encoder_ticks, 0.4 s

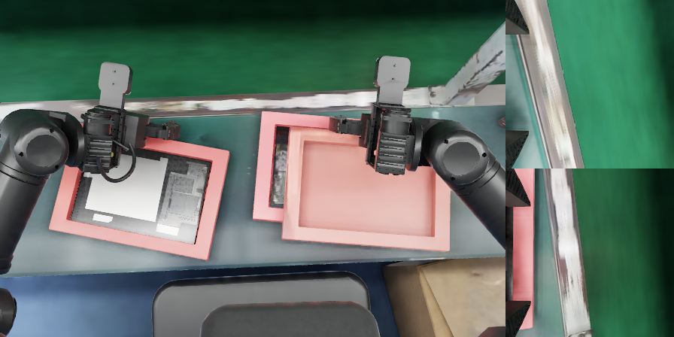R joints -20 -44 31 -113 -114 43 -79, 433 -218 30, 36 -4 -93, -12 -99 0, 108. L joints -26 45 -26 -102 96 71 51, 464 225 -4, 35 -7 -93, -23 -97 -1, 108. Camera 161 19 1034, 19 -1 -98, -4 -100 0
1823,1546,2395,767,755,2539,1145,108,1754,2557,1752,893,3138,2860,2630,108

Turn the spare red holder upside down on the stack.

1730,1583,2465,849,756,2529,1152,108,1850,2622,1778,793,3205,2784,2684,108
